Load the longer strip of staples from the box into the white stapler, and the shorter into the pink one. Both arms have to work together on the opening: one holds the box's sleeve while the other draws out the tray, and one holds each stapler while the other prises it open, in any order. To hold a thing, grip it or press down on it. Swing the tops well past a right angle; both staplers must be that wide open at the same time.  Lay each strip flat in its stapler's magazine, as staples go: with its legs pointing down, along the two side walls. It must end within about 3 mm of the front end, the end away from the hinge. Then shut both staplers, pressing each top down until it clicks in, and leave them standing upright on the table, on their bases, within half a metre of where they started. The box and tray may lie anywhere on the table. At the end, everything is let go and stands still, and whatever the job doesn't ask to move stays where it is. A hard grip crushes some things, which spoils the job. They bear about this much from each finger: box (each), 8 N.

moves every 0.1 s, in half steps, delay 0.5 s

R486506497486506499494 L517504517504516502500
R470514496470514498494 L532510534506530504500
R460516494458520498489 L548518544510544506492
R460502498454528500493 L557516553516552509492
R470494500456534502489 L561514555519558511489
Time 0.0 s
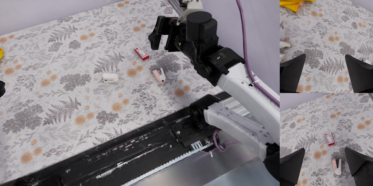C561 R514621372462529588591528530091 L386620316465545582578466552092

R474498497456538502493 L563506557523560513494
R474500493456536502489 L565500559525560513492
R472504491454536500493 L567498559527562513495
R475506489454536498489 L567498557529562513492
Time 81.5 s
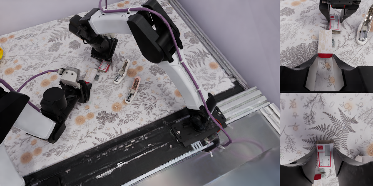C561 R459671383513591539595500467037 L440664354525521594597500474033

L487516515498498500500
L491512514
L491512512
L496506508
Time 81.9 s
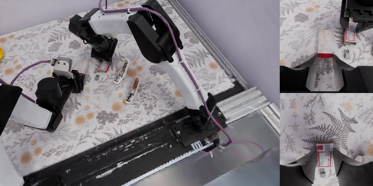C561 R459671383513591539595500467037 L432663363518520596598500482032

L496504510506502498500
L498502510508502498500
L497494512510502497500
L499494512510500499500
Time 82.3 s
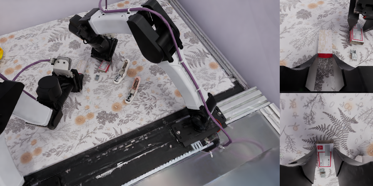C561 R459671383513591539595500467037 L431666364517523596599500483032

L499498510508502498500
L498498508506500498500
L498498504
hold
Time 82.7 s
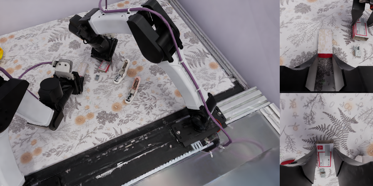C561 R459671383513591539595500467037 L430670363516524596599500483032

hold
hold
hold
hold
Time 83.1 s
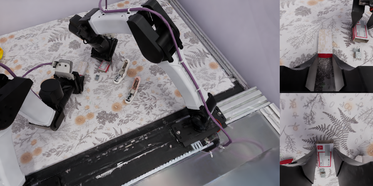C561 R459671383513591539595500467037 L430670365517521596599500483032

hold
hold
hold
hold
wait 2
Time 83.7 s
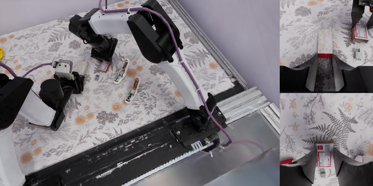C561 R459671383513591539595500467037 L430670365517520596599500483032

hold
R500500500500500500523 L502498500500502500523
R500500500500500500523 L502498500500502500523
R500500500500500500518 L500500500500502500517
L500500500
hold
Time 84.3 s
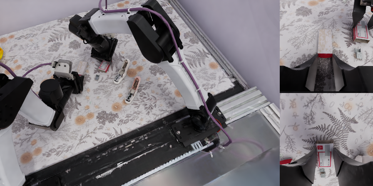C561 R459671383513591539595500467037 L430670365516520597599500483032

hold
hold
R500488500 L500486496
R500474500 L500474494
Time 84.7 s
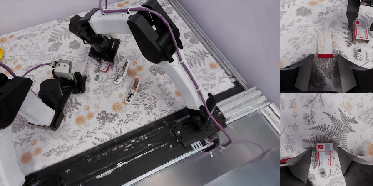C561 R459671383513591539595500467059 L430670365517520596599499483055

R500462500 L501464490
R498450502 L501454486
R491452490496500506493 L517452473500506500500
R487456475488500507493 L532462460498512500500
R480464459479502511483 L555476443494520502500
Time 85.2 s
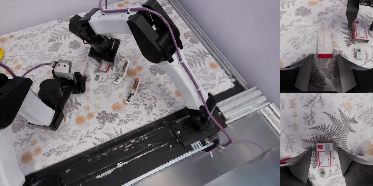C561 R459671383513591539595500467059 L430670365517520596598499482055

R471470446473502515487 L572484431494526502500
R469478438469502516491 L580486428494530504500
R469486432465502516490 L580484428496530504495
R469490430463504516491 L576482430496530504495
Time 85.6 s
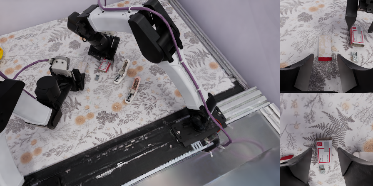C561 R460668383514591538595499467056 L430664364518519597598499482055

R467492430463504516493 L576482428496530504500
R473494447471504513500 L553488445496522504500
R476500451473502511500 L549492446496520504500
R478504457475502511500 L541496450496518504500
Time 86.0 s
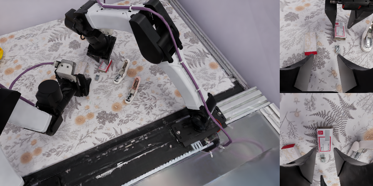C561 R457665377510595529595499468040 L440662356529521593596499471054

R480508461476504509500 L543498446496518506500
R482508463478504509500 L541496448498518504500
R484510467480504507500 L534494456498516504500
R486506469484502505500 L524496461498512504500
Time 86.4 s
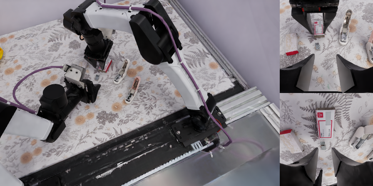C561 R454664370505599516594501467032 L451659349541522588591498458050

R487506475486502503500 L516498469498508504500
R491512480488502503500 L507500474500506504500
R493518484490502501500 L503502478500504504500
R493522486492502502500 L499502482
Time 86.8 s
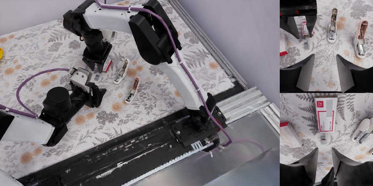C561 R452664366502600508594501466032 L457658343548523584587498451050

R493526488494502502500 L499502482
R493532488494502502500 L499502482
R495532486492502502500 L501500486
R497526488492502500500 L500496492
